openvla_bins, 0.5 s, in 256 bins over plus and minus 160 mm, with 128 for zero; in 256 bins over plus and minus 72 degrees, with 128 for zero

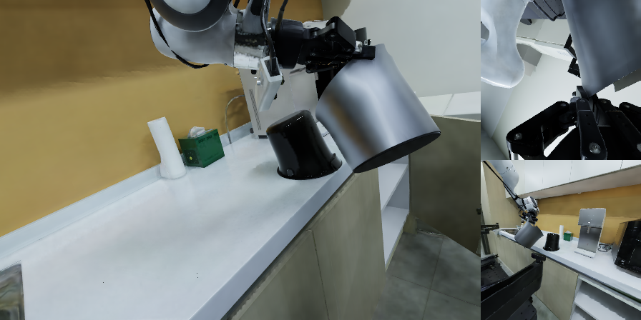R 207 -176 395, 100 9 0, -1 8 100, 6. Camera 656, -25 -92 -31

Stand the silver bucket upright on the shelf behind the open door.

162 112 158 128 136 132 0
